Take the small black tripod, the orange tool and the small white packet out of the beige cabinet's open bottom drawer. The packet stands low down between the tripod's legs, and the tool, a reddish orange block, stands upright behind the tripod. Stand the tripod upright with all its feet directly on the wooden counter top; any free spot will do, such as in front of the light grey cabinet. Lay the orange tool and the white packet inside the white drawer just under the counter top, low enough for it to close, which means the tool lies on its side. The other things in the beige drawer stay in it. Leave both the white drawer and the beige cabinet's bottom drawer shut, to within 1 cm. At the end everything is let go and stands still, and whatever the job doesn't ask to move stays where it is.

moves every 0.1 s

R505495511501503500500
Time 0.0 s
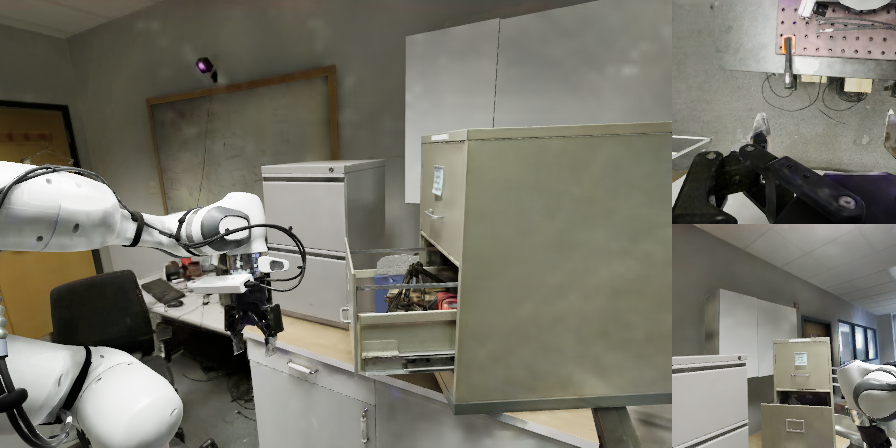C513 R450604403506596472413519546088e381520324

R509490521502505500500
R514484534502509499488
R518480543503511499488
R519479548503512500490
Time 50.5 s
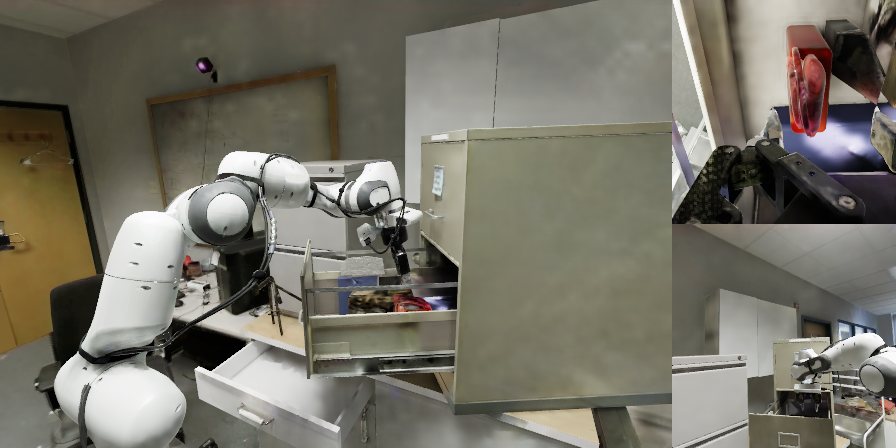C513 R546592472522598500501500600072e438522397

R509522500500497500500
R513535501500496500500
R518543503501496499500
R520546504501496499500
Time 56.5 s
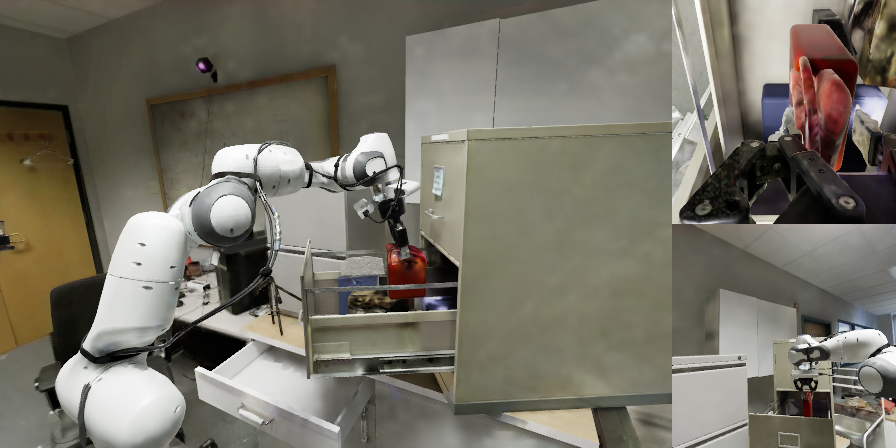C513 R544571475525597500497501600047e438523397

R440437496494497500490
R434439495493497501490
R433442495493497501490
R433446495492496501490
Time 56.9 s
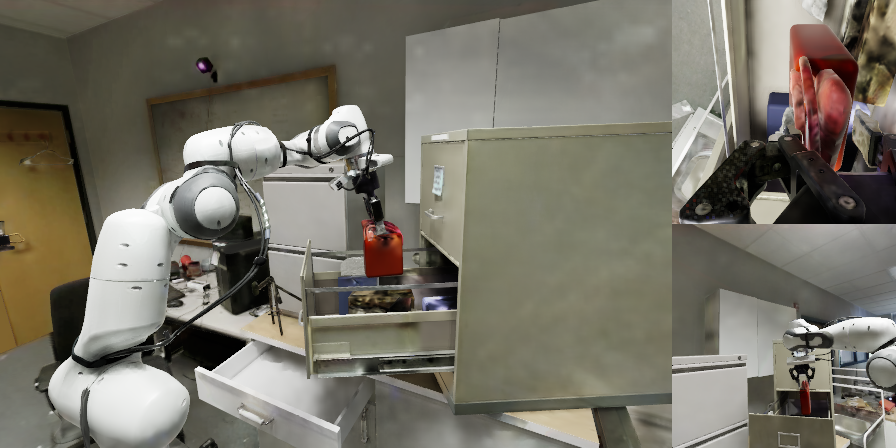C513 R526553476526597495493507600047e431518394

R434448495492496500490
R440457495493496500490
R446464496493497500490
R452471496493497500490
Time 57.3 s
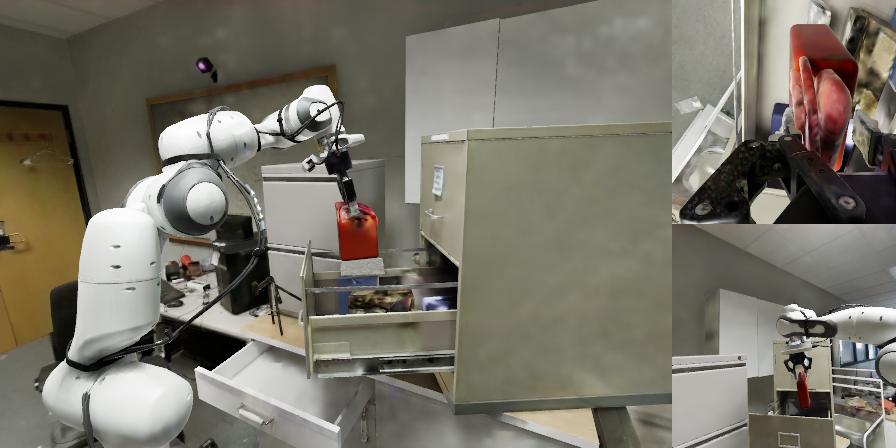C513 R508540476527596491489513599047e425516392

R465479496494498500490
R465482497494498500490
R462482497494498500490
R456481497494498500490
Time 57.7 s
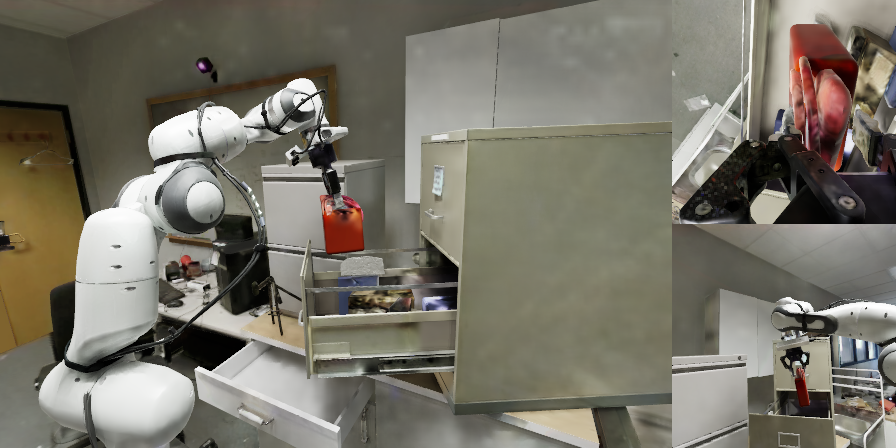C513 R498535477528595487486518597047e423515393

R462483497495498500490
R459484497495498500490
R458485496494497500490
R454485496493497500490
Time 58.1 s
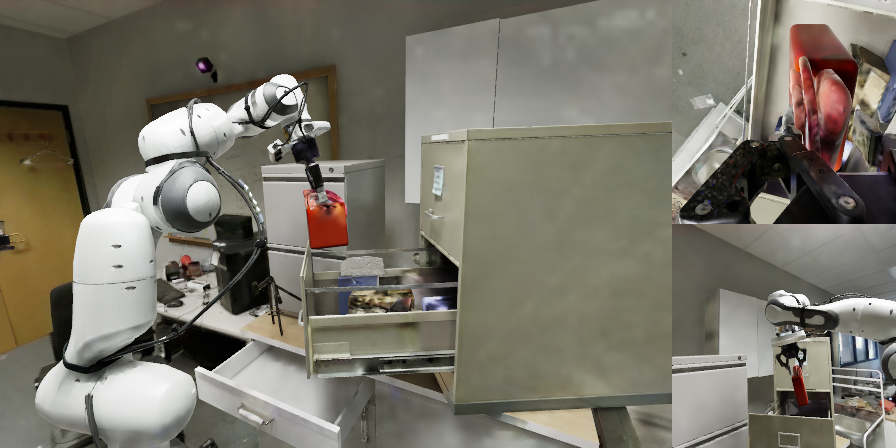C513 R488532478528595484484521597047e420515393

R461487496494498500490
R459490497494498500490
R458493498493497500490
R454495498492497500490
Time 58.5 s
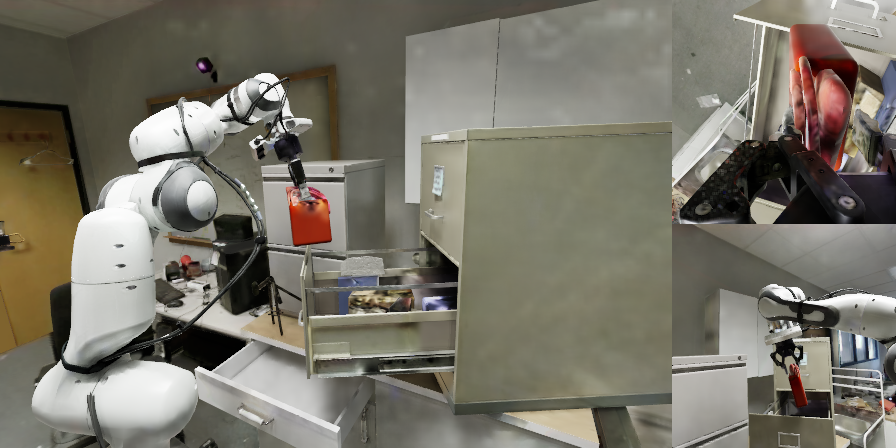C513 R474529479529593480481526595047e417515394

R461496498493497500490
R461501500493497500490
R461507501492497500490
R458511501491497500490
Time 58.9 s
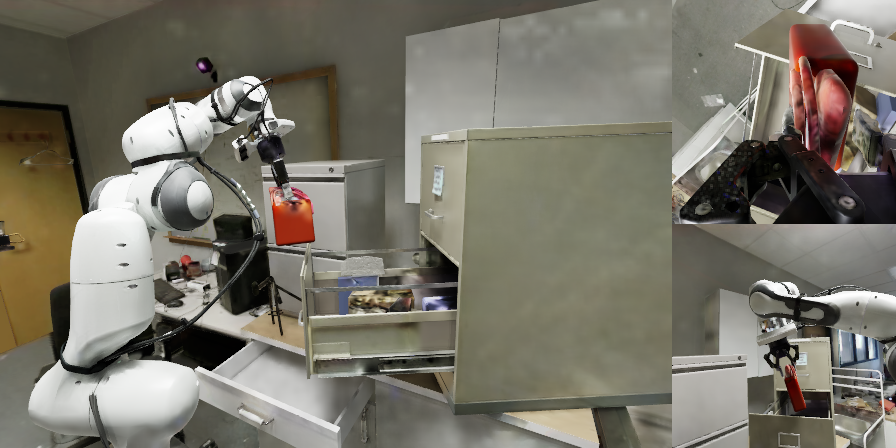C513 R462529480530592477478530593047e413515395

R466511500492497499490
R467518501491497499490
R469524500491497499490
R467530500490497499490
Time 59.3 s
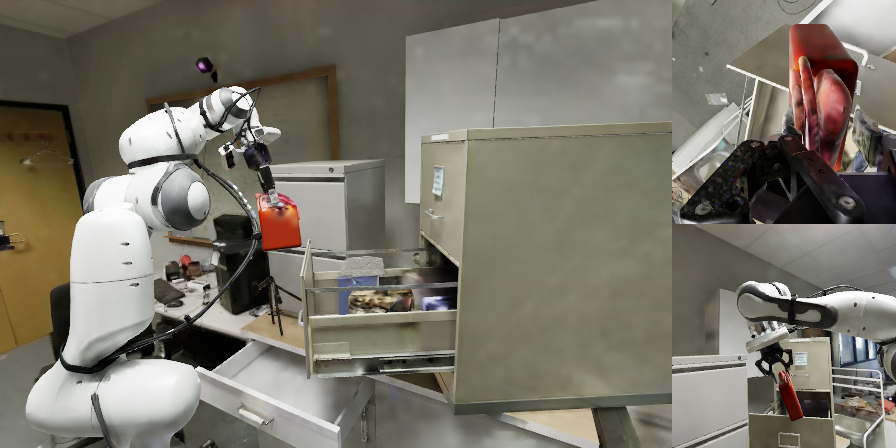C513 R452534483532591473475535590047e411516397

R474526498491498499490
R476529499491497499490
R479533499491497499490
R479538501491496499490
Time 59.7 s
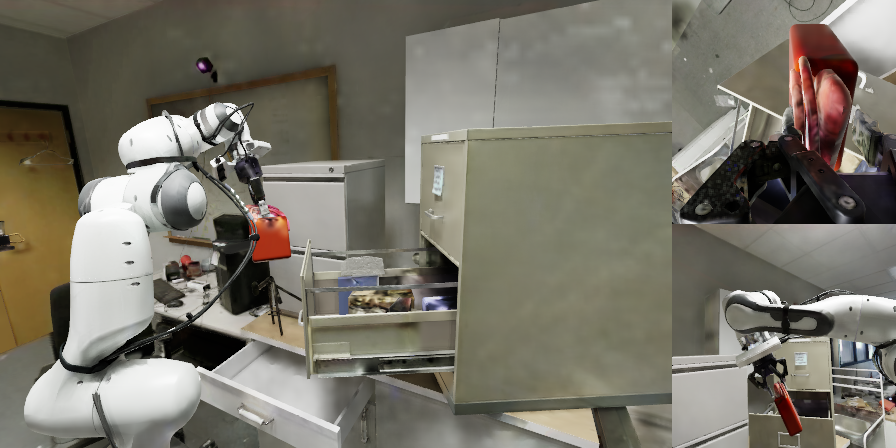C513 R444543485533589467473542587047e409516398

R483532500493497499490
R484534501493497499490
R485536501493496499490
R484541501493496499490
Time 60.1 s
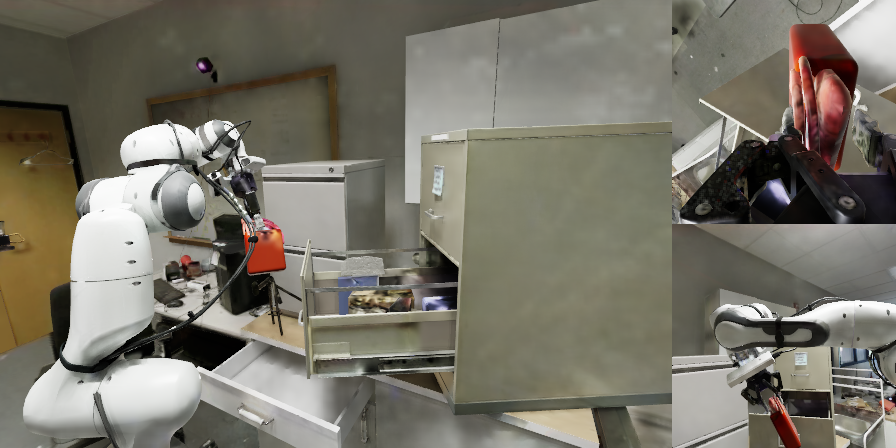C513 R439552487534587464471546584047e407516399

R487534500494497499490
R488536499493497498490
R490538499493496498490
R490542500493496498490
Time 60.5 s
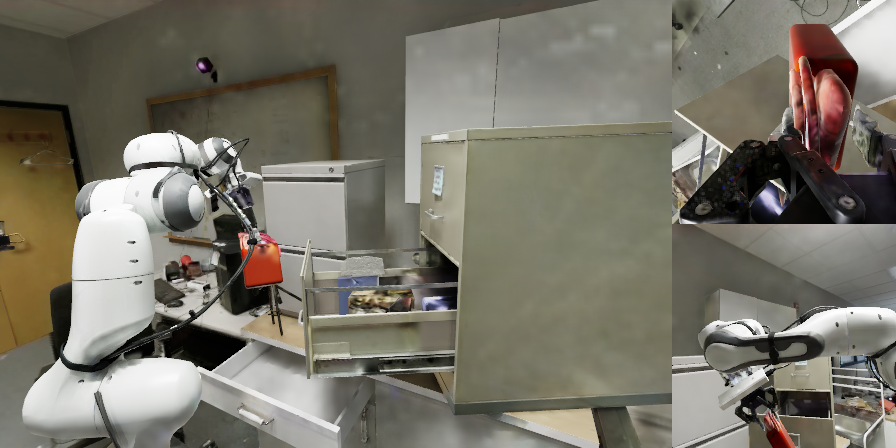C513 R435566490537585461469551580047e406517400

R493534499494497498490
R495536498493497498490
R497537499493496498490
R498542499493496498490
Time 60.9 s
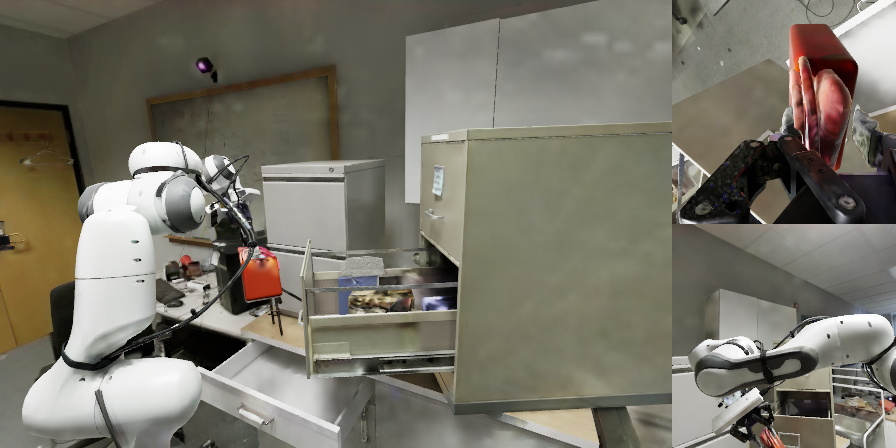C513 R433578492539582459467554577047e405519403

R499534498494497498490
R500536497493497497490
R502537497493496497490
R503541498493496497490
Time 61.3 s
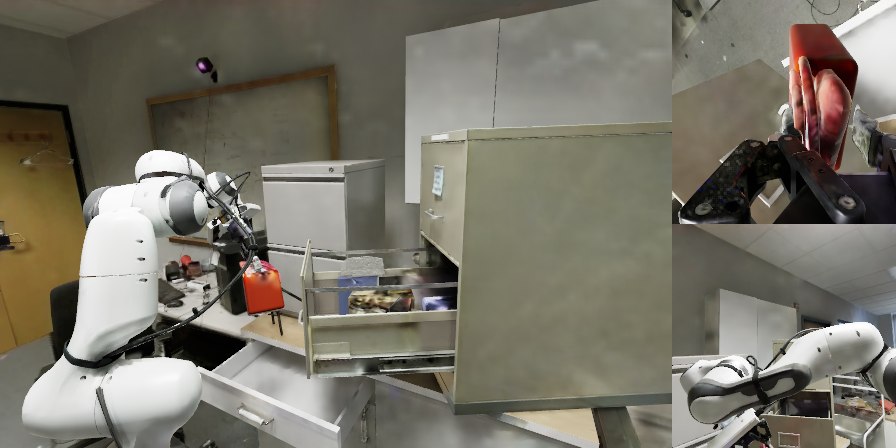C513 R433590494542580457465558574047e405521406

R503533497494497498490
R504534497494497497490
R504536497493497497490
R505540497493496497490
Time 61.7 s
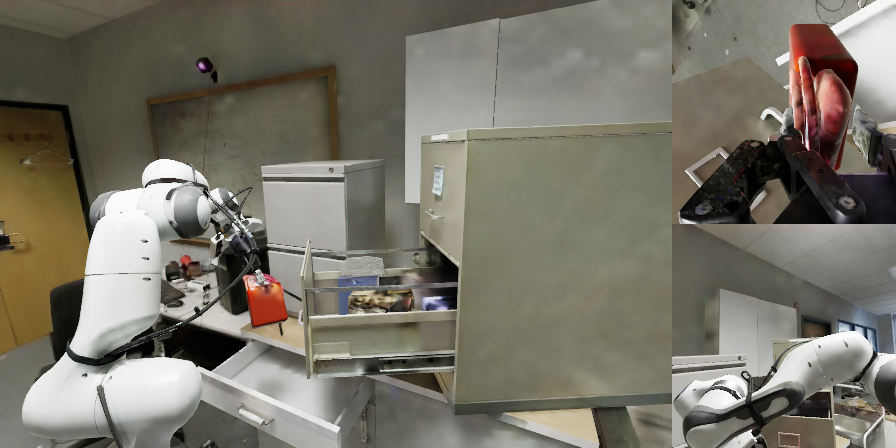C513 R434602496544578455464561571047e405524410

R504532496494497497490
R506534496494497497490
R508535495493497497490
R509539495493496497490
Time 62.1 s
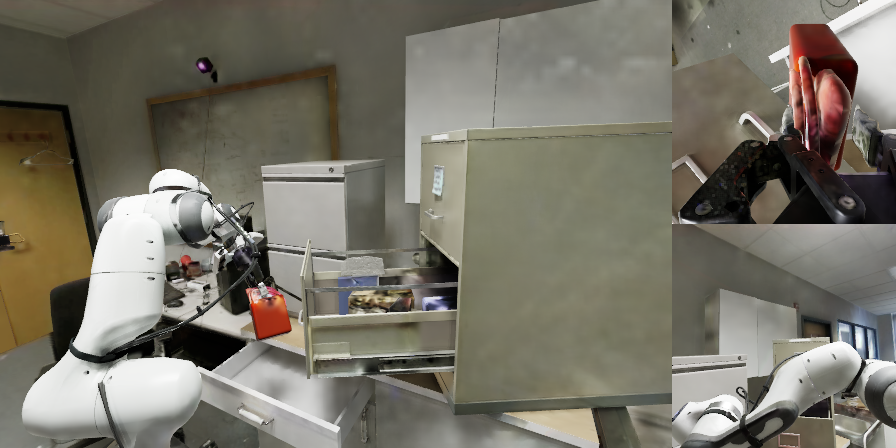C513 R435612497547575454463564568047e405527414

R508531494493497497490
R510533494493497497490
R513534493493497497490
R515538494493496496490
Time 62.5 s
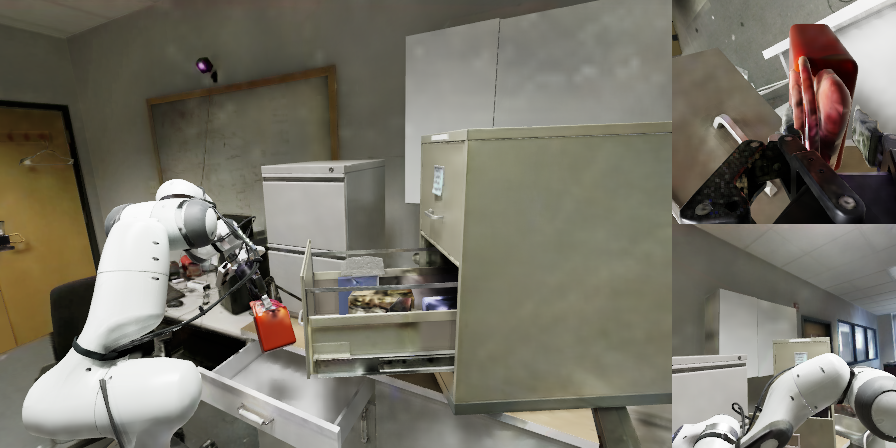C513 R437626498551572453462568563047e404532419

R514531492494497497490
R516532491493497496490
R519533491493497496490
R521536491493497496490
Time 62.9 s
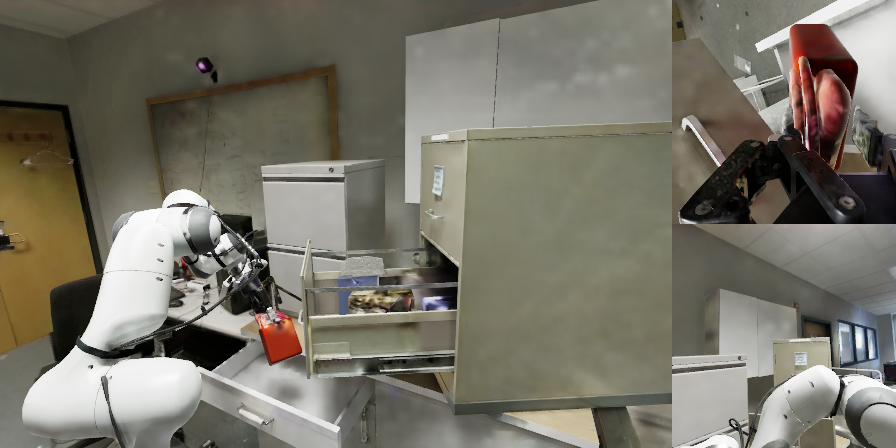C513 R440637499555569453461571559047e404537423

R519530491494498497490
R520531490494498497490
R522532489493497496490
R524534489493497495490
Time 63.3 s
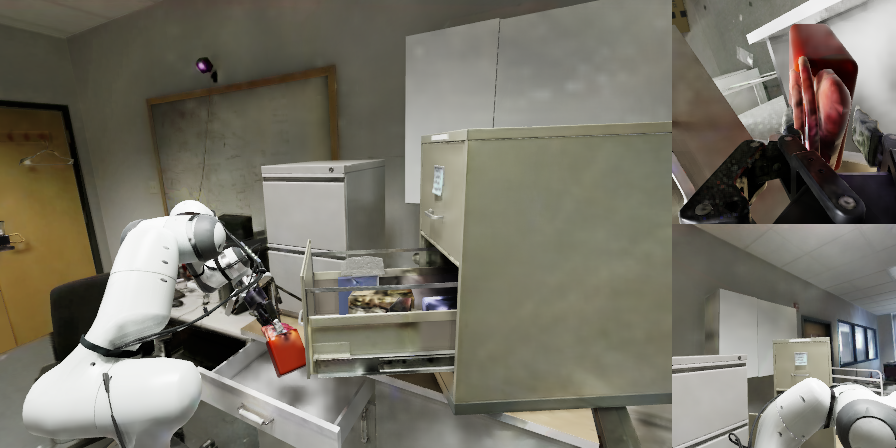C513 R445649499559566453461574555047e405542427

R521528489493498496490
R522530488493498496490
R523531489493497496490
R526534490494497495490
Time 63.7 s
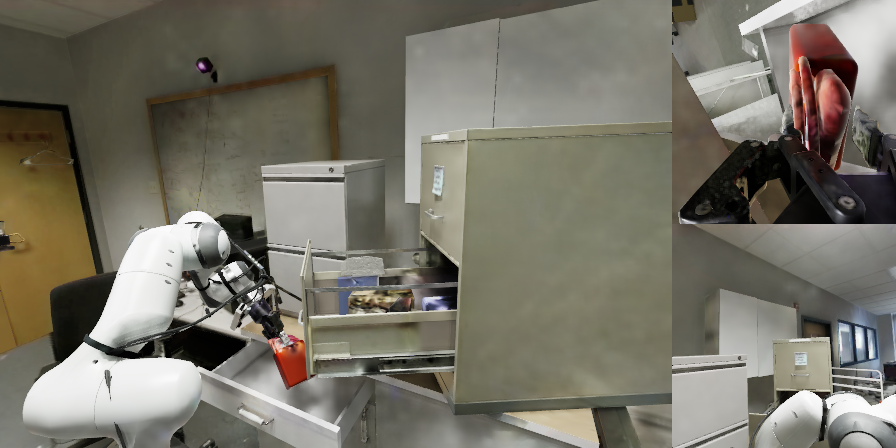C513 R450660498562563453461577551047e405548431

R522527491494498496490
R522529491494498495490
R522530492493498495490
R524534493493497494490
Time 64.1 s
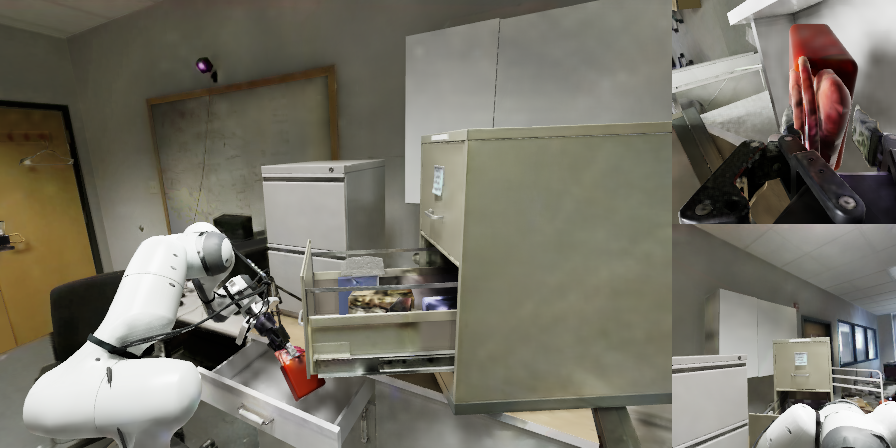C513 R455671497566559454462579547047e406555434

R521528494493498495490
R519531494492499494490
R516532495491500493490
R514532496490501492490
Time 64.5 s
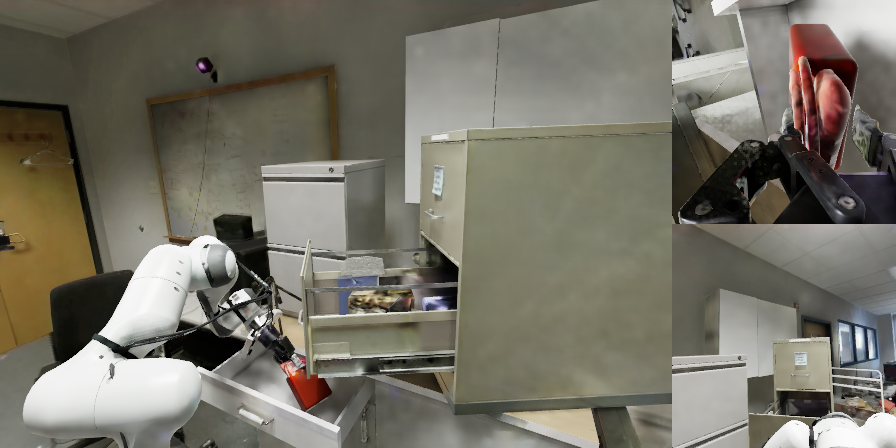C513 R458682497569556454463582543047e406564438

R513525495490501492490
R511520494490502492490
R509513494490502492490
R508508494490502492490
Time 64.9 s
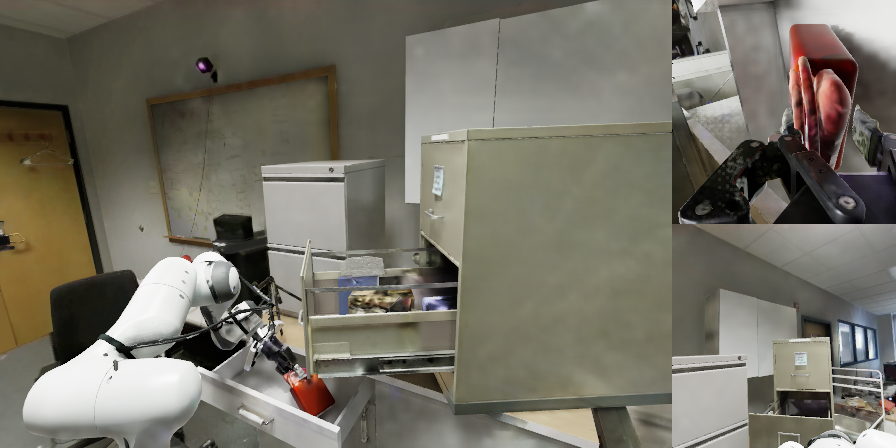C513 R460692497571551452466585540047e406576441

R507504494490502493490
R506502493491501494490
R506503492492501496490
R506504491493501497490
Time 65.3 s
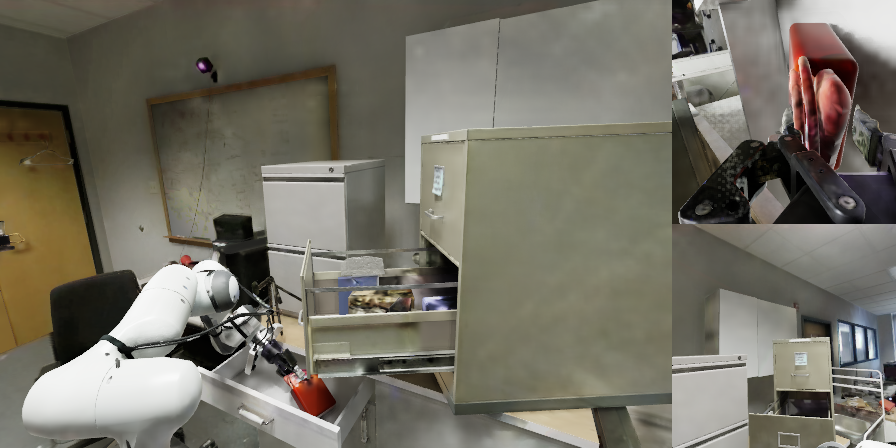C513 R460694498574547451470588538047e405583441

R506506490493502498490
R506508490494502499490
R506510489494502499490
R506509489494501500490
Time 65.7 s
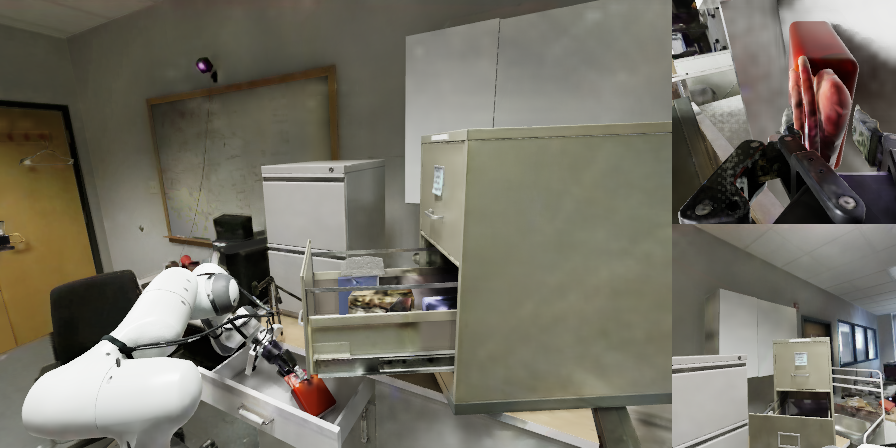C513 R461694498574545450471588537047e404585441

R505509489494501500490
R505508488494501500490
R505508488494502500490
R505508488495502501490
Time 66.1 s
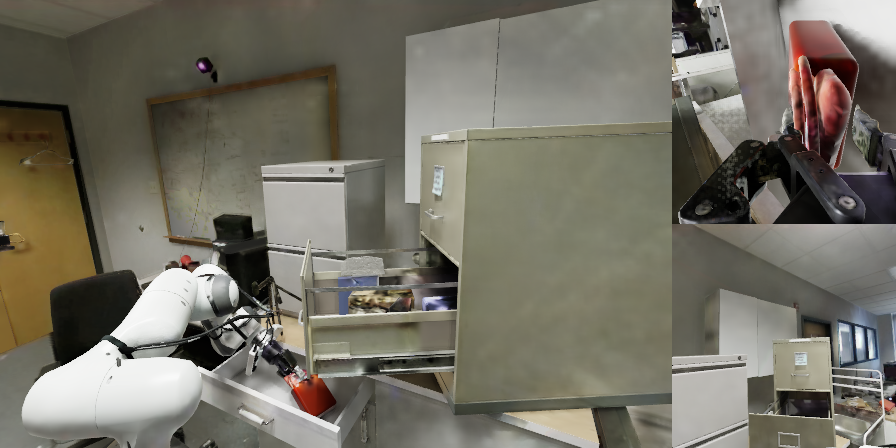C513 R461694498574545450472588537047e404586441

R505508488495502501490
R504507488495502501490
R502506490496502501490
R501504493498502501490
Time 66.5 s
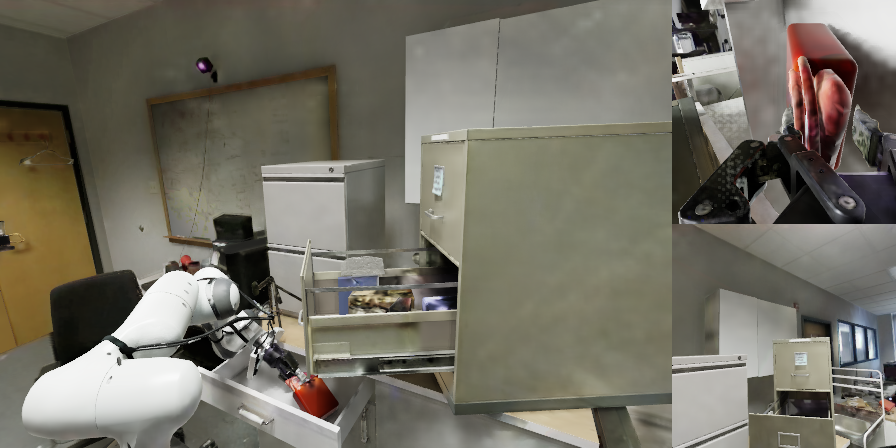C513 R462696496575542448473590533047e404588441

R499502496
R498500499
R497500499
R497500500
R496500500
R496500500
R496500500
R496500500
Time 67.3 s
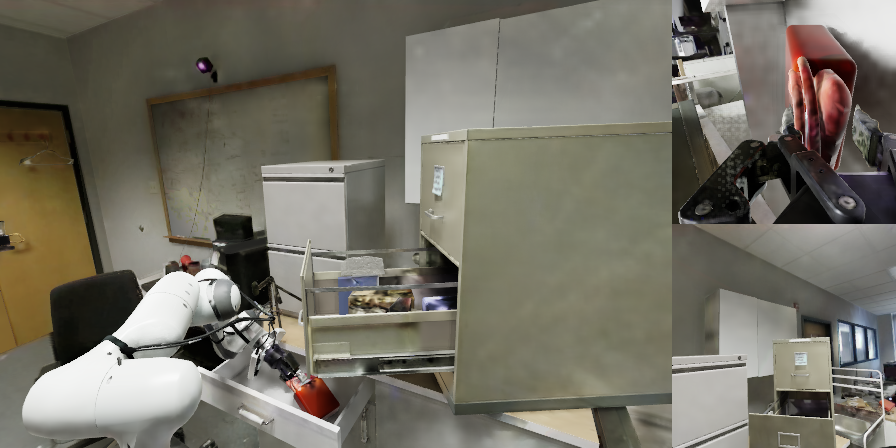C513 R463696495574542447473590533047e405589441

R496500500
R496500500
R497500500
R497500500
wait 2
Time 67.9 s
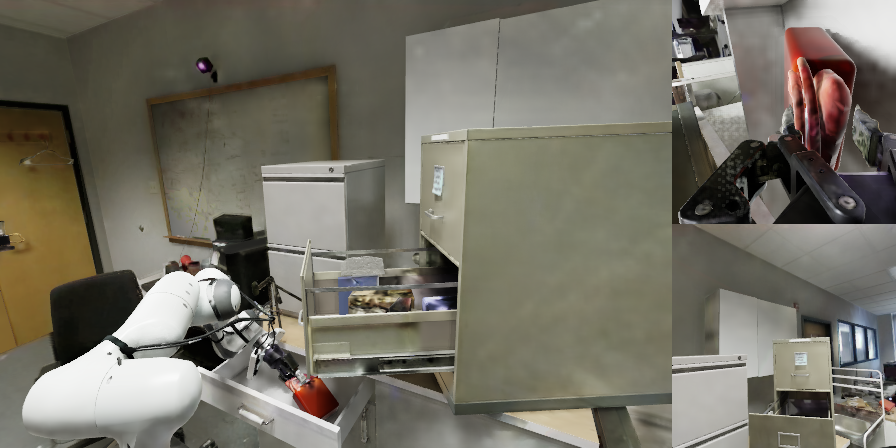C513 R462696495573542447472590533047e405589441

hold
hold
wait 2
R502501499501499501540
R502502499503499503540
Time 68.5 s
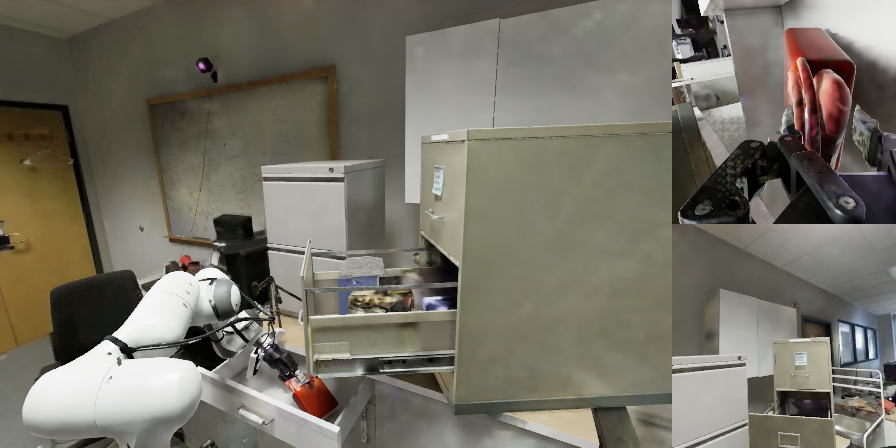C513 R461697496573544447471589534051e405588441

R504507498507499506540
R507507495510500508533
R511506491514501510524
R512506488516501512515
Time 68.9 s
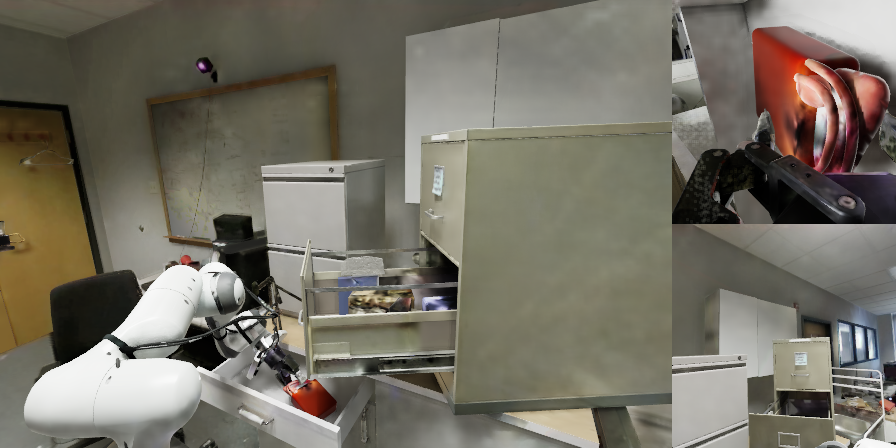C513 R461703497568557454461581544085e409582441

R512504486516501511506
R511502483514501510500
R505498489510500507500
R499496496506500504500
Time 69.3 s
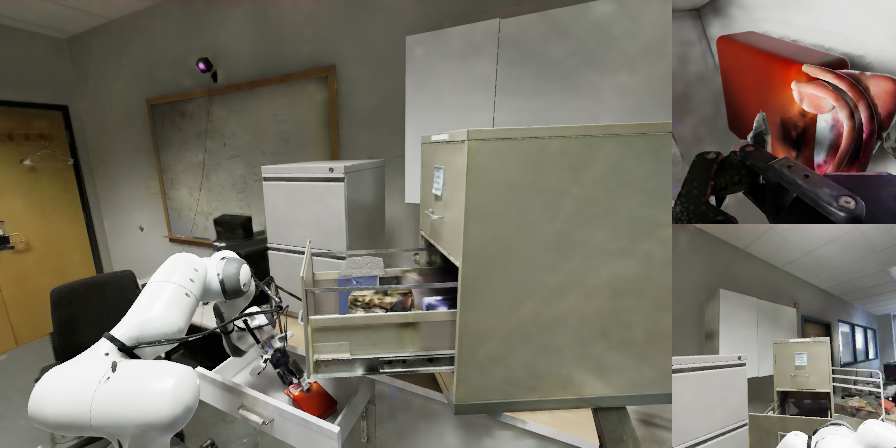C513 R462706496558572462452568556088e414571439

R493494506503499500500
R489494513
R486493517500499497500
R487492518499499496500
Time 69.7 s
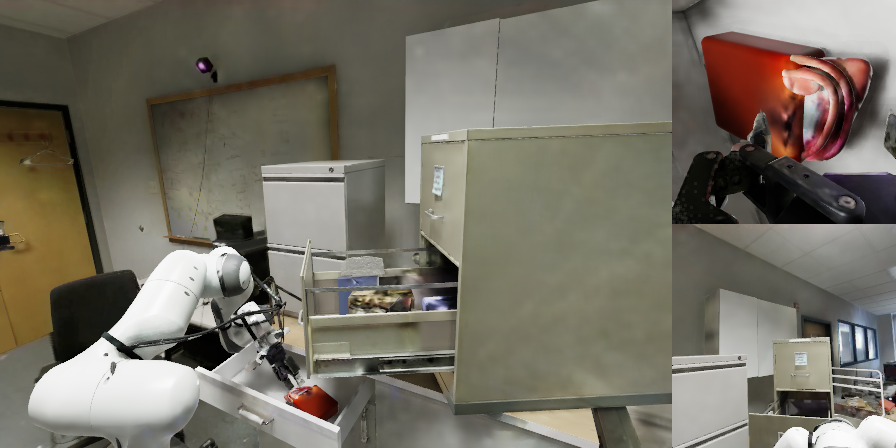C513 R456704501556575466450564558088e414569439

R486477517498500496500
R486465515498501496500
R488447510498502497500
R491432506499504497500
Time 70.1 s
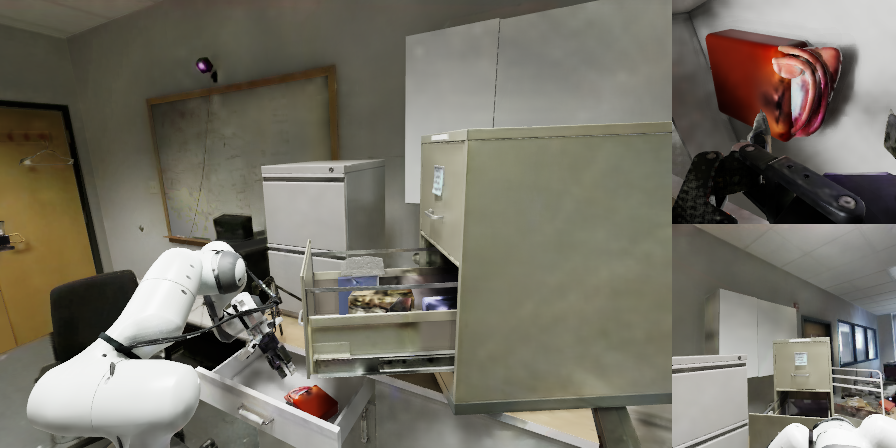C513 R450697506556575466451564559088e411567438

R495422500499505499500
R498418493499506500500
R500417487499507501500
R500419484499507502500
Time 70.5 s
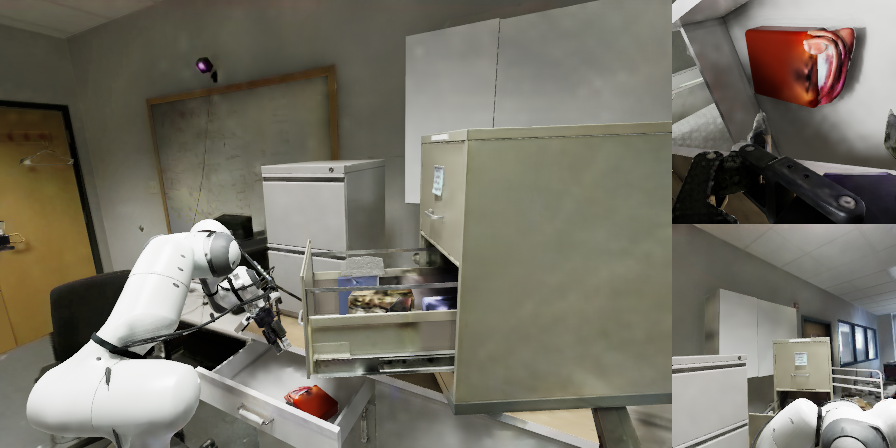C513 R447673509553577465455561565088e410553434

R501420483499507502500
R502422483500507503500
R505423483500507504500
R507423483500507504500
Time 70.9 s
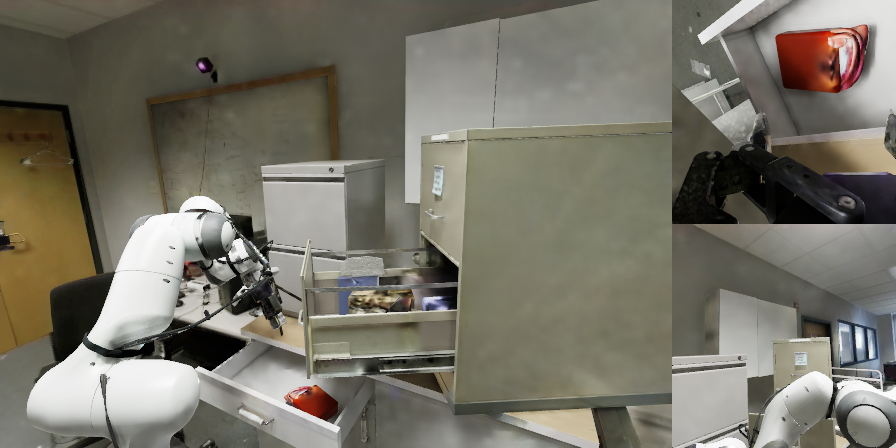C513 R445645508547580463458557571088e411539424

R509424483501507505491
R510424483502507505491
R512425484502507506487
R513425484502507506495
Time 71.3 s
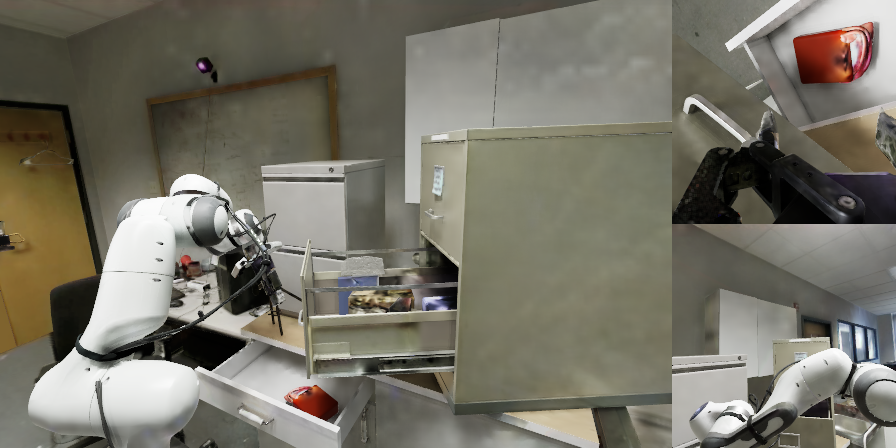C513 R446621505539585464461550577076e412529415

R515426485502507506491
R516426487503507506495
R519427488504508507494
R522427488504508508500
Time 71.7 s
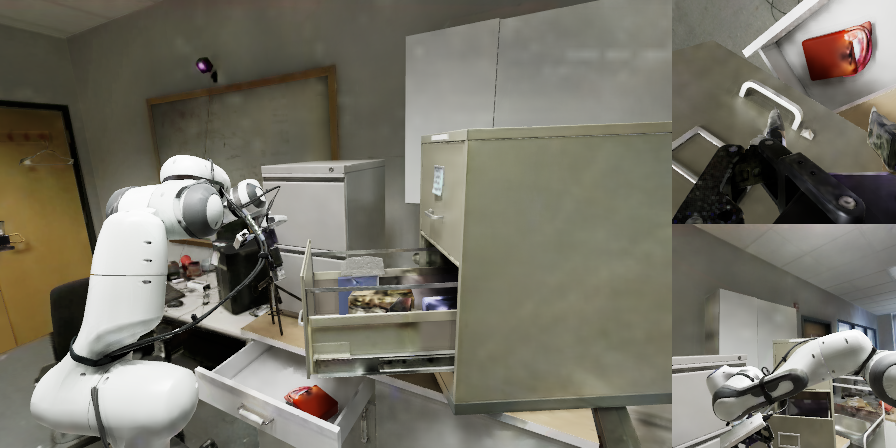C513 R449598501530589467465543583067e413522406

R526428487505508508500
R529429487505508508500
R533432485506509509500
R536433485506509509500
